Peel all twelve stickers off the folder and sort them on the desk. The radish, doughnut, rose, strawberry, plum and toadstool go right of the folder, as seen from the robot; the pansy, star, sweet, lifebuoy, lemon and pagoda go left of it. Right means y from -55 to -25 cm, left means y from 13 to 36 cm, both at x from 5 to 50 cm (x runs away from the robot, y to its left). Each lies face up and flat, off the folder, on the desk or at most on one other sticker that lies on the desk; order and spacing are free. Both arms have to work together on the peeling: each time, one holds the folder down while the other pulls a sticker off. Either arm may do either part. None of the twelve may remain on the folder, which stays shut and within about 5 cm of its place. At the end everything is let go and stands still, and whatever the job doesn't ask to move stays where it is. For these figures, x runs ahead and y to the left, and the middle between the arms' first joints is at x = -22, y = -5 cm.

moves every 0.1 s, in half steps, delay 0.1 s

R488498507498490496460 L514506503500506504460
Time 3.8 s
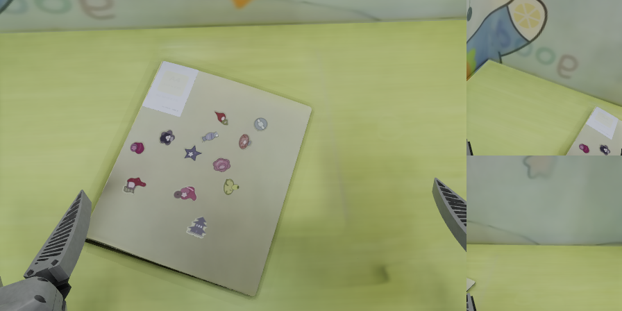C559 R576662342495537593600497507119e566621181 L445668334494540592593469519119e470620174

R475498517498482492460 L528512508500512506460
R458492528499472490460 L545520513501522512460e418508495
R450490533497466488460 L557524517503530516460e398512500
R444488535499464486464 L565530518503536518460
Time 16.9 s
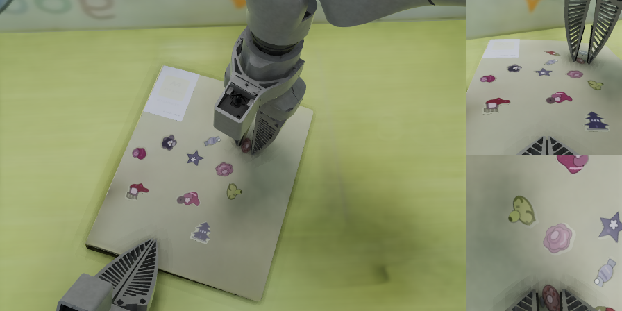C559 R508703380491600503415490552017e584589332 L474702339533542584593499464000e436633187

R502502500500500500495
R502502500500500500495
R502494500500500500507
R502486498
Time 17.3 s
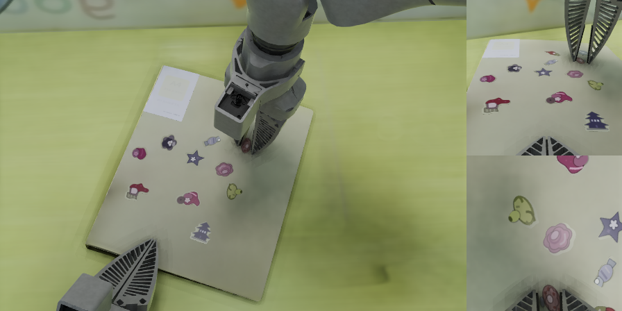C559 R508703380490599503415490552017e584589332 L474702339533542584593499464000e436633187

R502488500
R502488500
R500486500
R500484500
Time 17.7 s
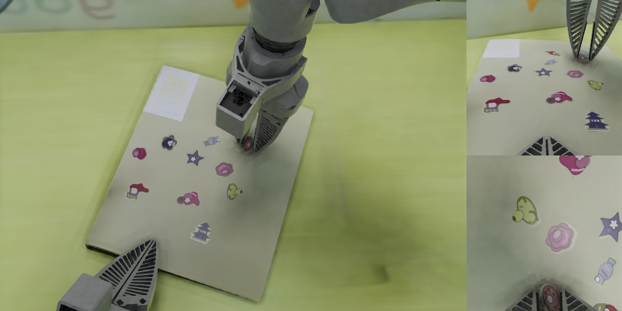C559 R509701379491600503415490551017e585588332 L474702339533542584593499464000e436633187

R500486500
R500486500
R500486502
R500490502
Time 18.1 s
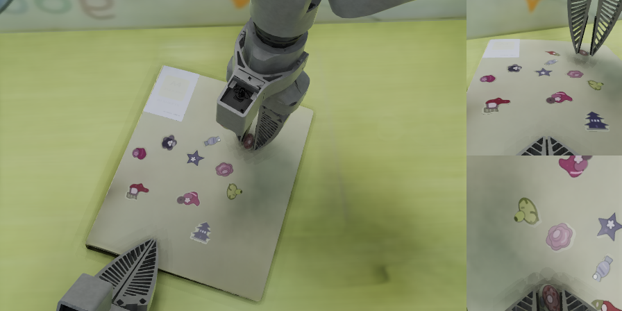C559 R509698380491600503415490551017e585586332 L474702339533542584593499464000e436633187

R500494500
R498496498
hold
hold
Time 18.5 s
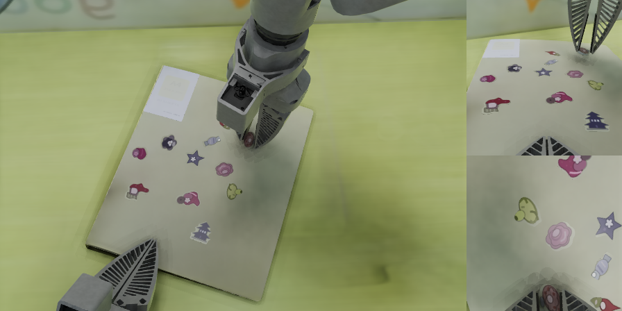C559 R509698379491600503415490552017e586586332 L474702339533542584593499464000e436633187

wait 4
R522498505500496498500
R543498511500492498500
R565500518500486496500
R573502520500484496500
R567500518500486496500
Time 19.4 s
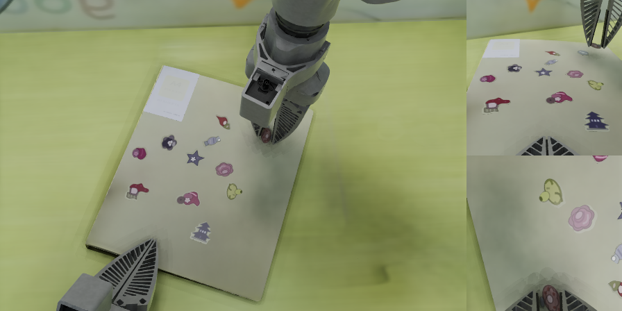C559 R517697381492600502412492546017e590585331 L474702339533542584593499464000e436633187

R569502518500484496500
R575502518500482496500
R573502518500484496500
R571504518500484496500
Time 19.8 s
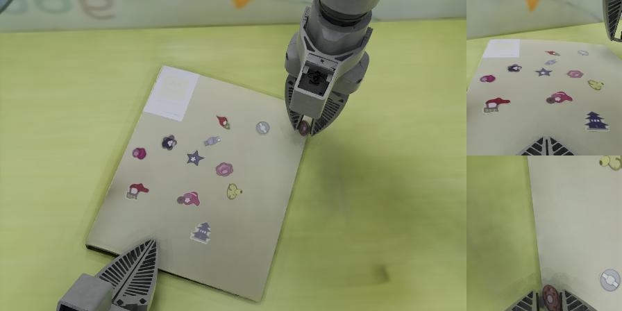C559 R531697385494600501407494535017e595585329 L474702339533542584593499464000e436633187

R573506518500484496500
R571506518498484496500
R571510516498484496500
R573514514498482496500
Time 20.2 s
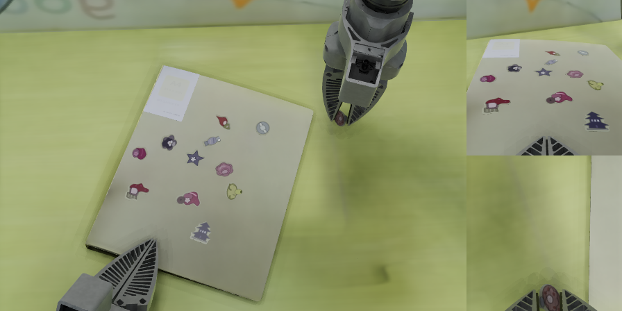C559 R546697389497600501403497523017e598585328 L474702339533542584593499464000e436633187

R572516510498484496500
R572520510498484496500
R570524510498484496500
R558524505498486496500
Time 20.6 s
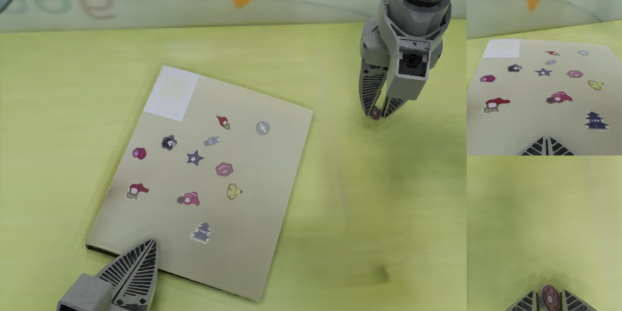C559 R560700393499600501401499512017e598589328 L474702339533542584593499464000e436633187

R538530500498490498500e494532498
R528534498498494498500e492534500
R518528493
R506512492498498500514
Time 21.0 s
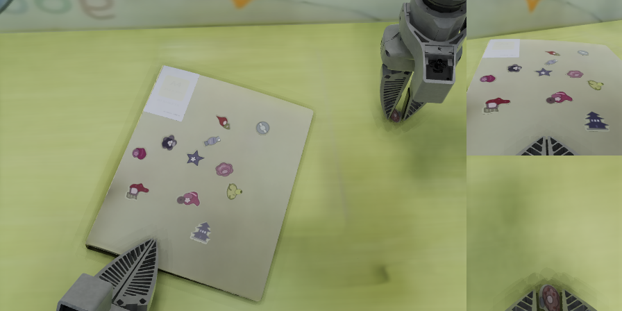C559 R566704394500600501400500507017e598592328 L474702339533542584593499464000e436633187

R500502496498498500511
R500494496498500500506
R500488496
R500472498
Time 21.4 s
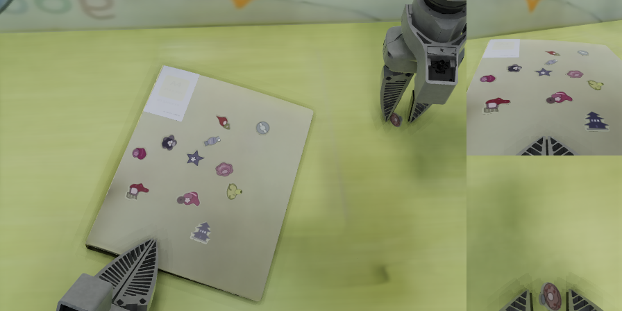C559 R566703393500600499400500507027e597592328 L474702339533542584593499464000e436633187

R502458500
R502470500
R502490498
R502500496
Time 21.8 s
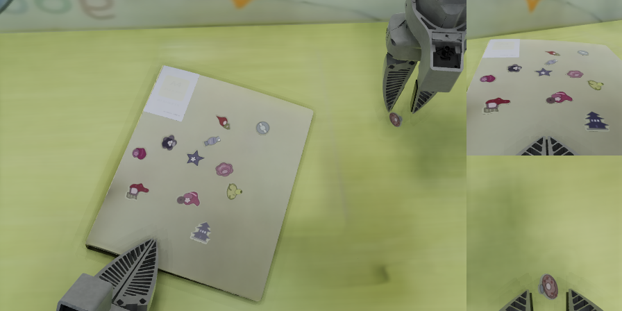C559 R566698394500600500400500507027e598590328 L474702339533542584593499464000e436633187

hold
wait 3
R478496499502494500495
R452492497502490500495
R434490500504486500500
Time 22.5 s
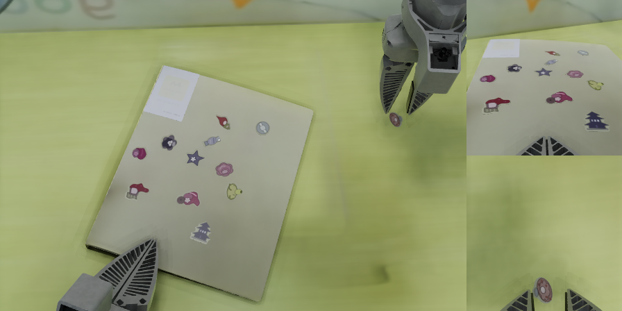C559 R562697393500600500400500504022e598589328 L474702339533542584593499464000e436633187

R424490500506484502500
R422490499506484502500
R452492501504490502500
R450494503504490502500
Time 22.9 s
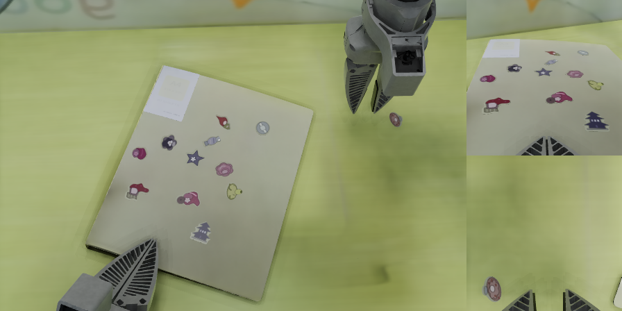C559 R550696392499600502400499496022e594588329 L474702339533542584593499464000e436633187

R436496502504488502500
R420496499504484504500e465514508
R448500499504490502500e478514505
R454508491502490500500
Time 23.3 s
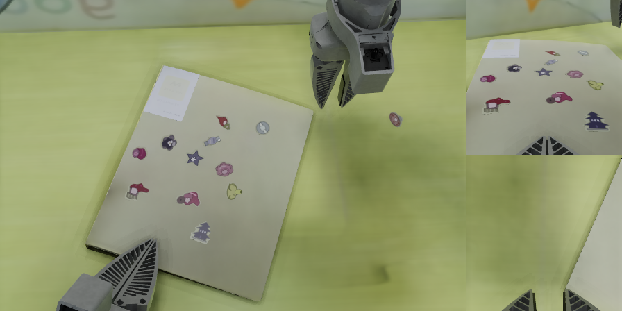C559 R538694393496600505401497488022e589588331 L474702339533542584593499464000e436633187

R438504496504486500500
R420502497504484502500
R446502497502490502500
R446506495502488502500
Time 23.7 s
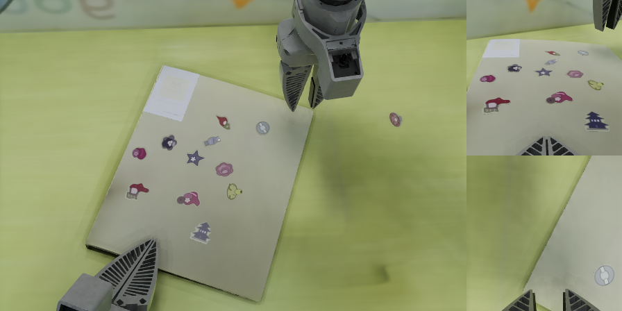C559 R527694392495600507402497480022e583589332 L474702339533542584593499464000e436633187

R434506496504486502500
R420508491504484502500
R446506493502488502500
R448510493502488502500
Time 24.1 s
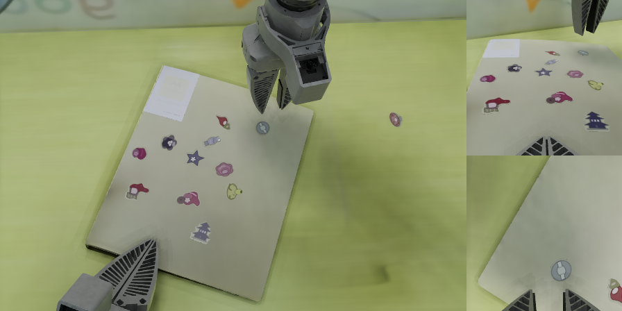C559 R515695392493599509404496471022e575591332 L474702339533542584593499464000e436633187

R446512497502488502500
R442512493502488502500e454526495
R452512493502490502500e462524494
R473514490500494500500
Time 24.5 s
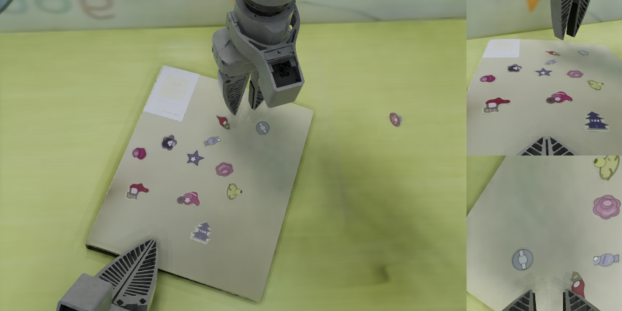C559 R505696392491599510407495464022e567594332 L474702339533542584593499464000e436633187

R476514493
R478516497500496502500
R480516495
R484514495500496500500
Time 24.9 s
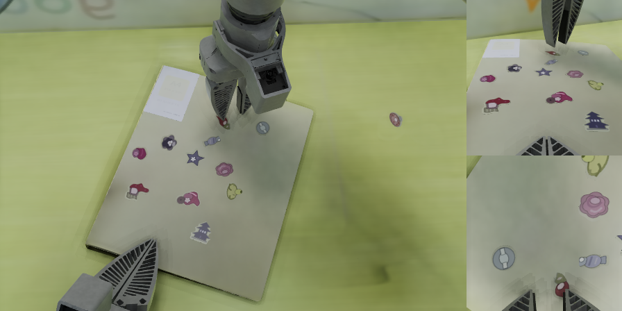C559 R501698392490599510408495462022e563596331 L474702339533542584593499464000e436633187

R486512497
R488510495
R494512496
R496514496
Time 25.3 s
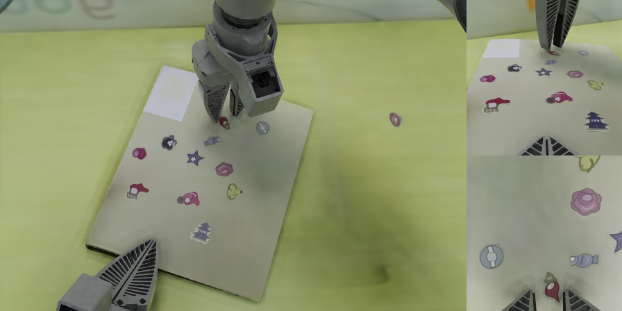C559 R499699392490599510408495461022e560597330 L474702339533542584593499464000e436633187

R498514496
R500512496
R500510498
R500506498
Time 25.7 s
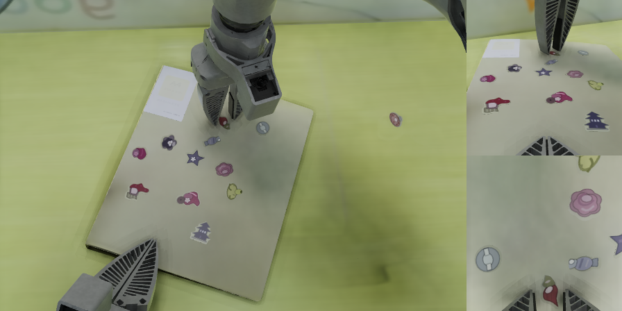C559 R499701392490599510408495461022e559598330 L474702339533542584593499464000e436633187

R500506496
R500506496
R500504496
R500504496
R500504496
R500504496
R500504496
R500504496
R500504496
R500504496
R500504496
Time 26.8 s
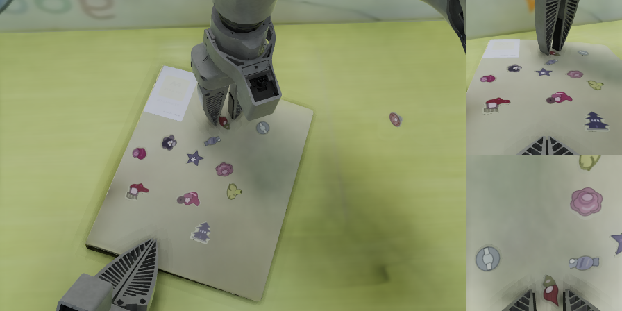C559 R499701392490599510408495461022e559598330 L474702339533542584593499464000e436633187

R500504498500498500488
R500504496500498500488
R496504496500498500493
R500504498
R500504498
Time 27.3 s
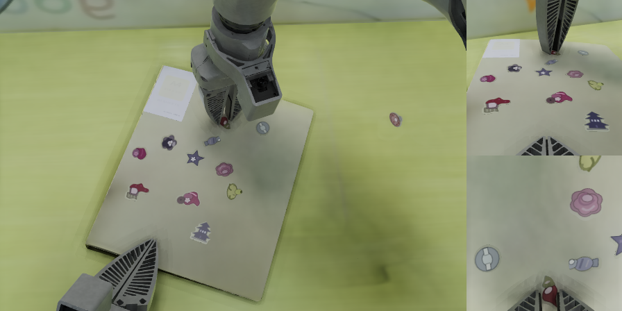C559 R498701392490599511408495460013e560598330 L474702339533542584593499464000e436633187

R502504498
R502502498
R502498498
R502494498
R502490498
R502478498
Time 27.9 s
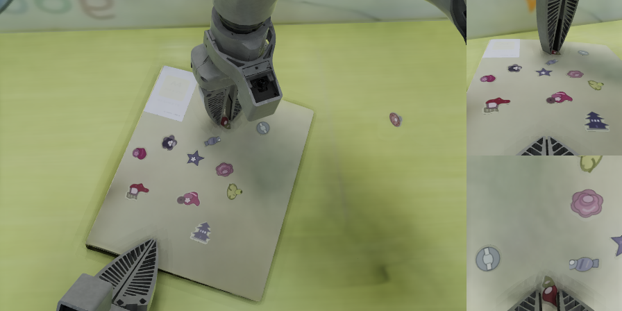C559 R499701391490599511408495460013e560598330 L474702339533542584593499464000e436633187

R502468498
R498476500
R498488504
R496494502
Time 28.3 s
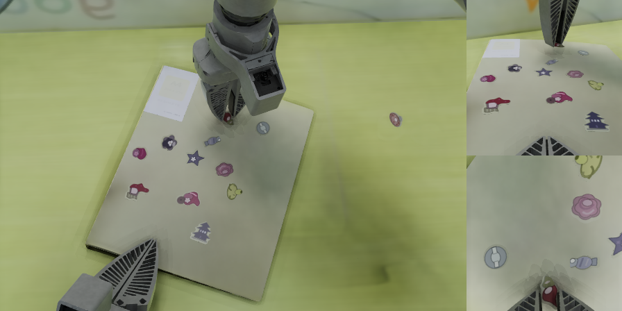C559 R500697391491599510408496460013e562595331 L474702339533542584593499464000e436633187

R494494500
R494496500
R494496502
R496496502
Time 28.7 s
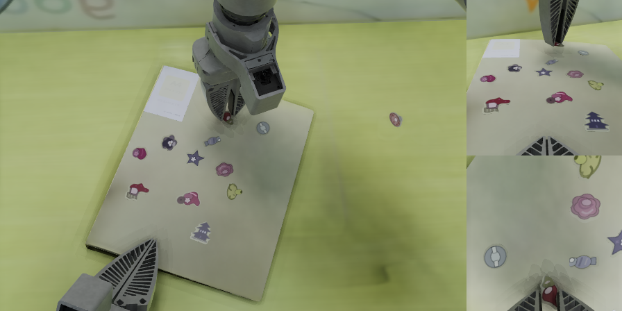C559 R500697391491599511408496460013e562595331 L474702339533542584593499464000e436633187

R496498500
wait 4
R526500506500504500500
R552498509500508500500
R571498518500512498500
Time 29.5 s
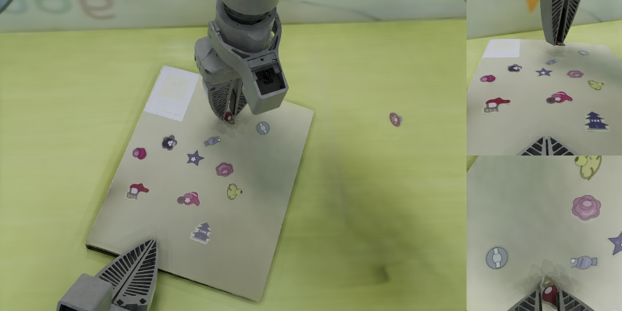C559 R503697391490599510408495462013e566595331 L474702339533542584593499464000e436633187

R577500521500514498500
R581502521500514498500
R555502515500510498500
R555502513500510498500
